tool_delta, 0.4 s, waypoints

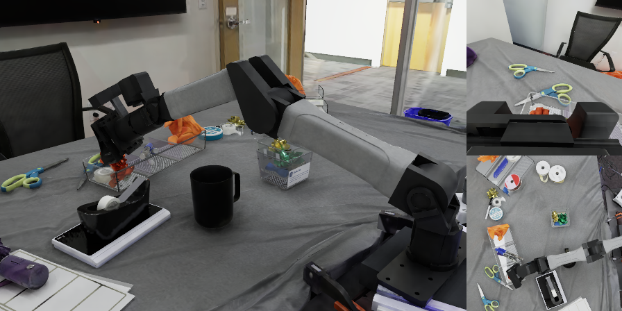R -302 383 908, -78 47 41, 40 -12 91, 42. Camera 440, -1 39 92, 100 2 0

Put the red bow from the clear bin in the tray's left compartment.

R498501500500500500500
